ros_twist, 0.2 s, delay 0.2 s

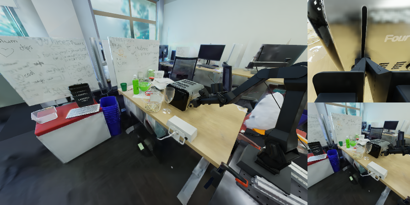R 452 -121 106, 87 -4 -49, -5 -100 -1, 0. Camera 140 520 476, 67 -52 -53, -60 -80 2

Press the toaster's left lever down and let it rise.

twist: {linear: {x: 0.001, y: 0.000, z: 0.009}, angular: {x: 0.00, y: 0.00, z: 0.00}}
gripper: {position: 0.000}
